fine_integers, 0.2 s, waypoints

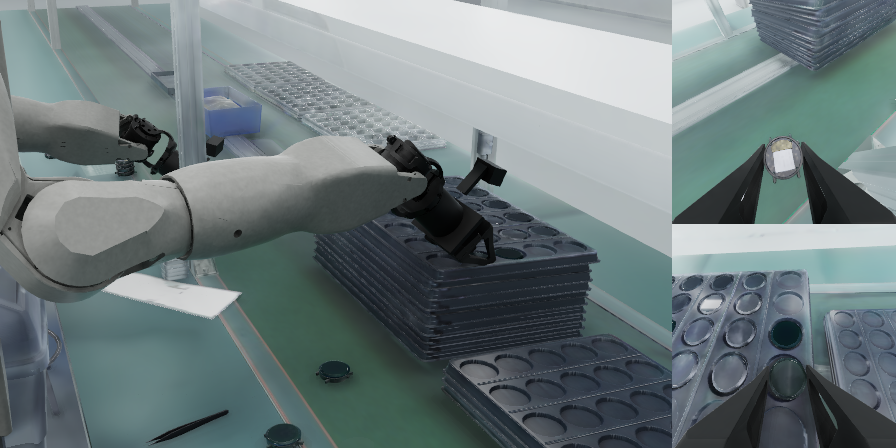R 731 -278 156, 70 10 -71, 7 -99 -8, 43. L 511 269 73, 68 -43 -60, -58 -81 -8, 42. Camera 106 -1238 635, 36 86 -36, 92 -39 0
73108,-27754,15614,-28134,-467,-11604,4332,51061,26914,7306,24872,-8591,12875,4227

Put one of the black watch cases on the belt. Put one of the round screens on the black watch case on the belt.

73042,-27749,16763,-28229,-631,-11662,3750,47980,26746,8395,24759,-8383,12837,3693
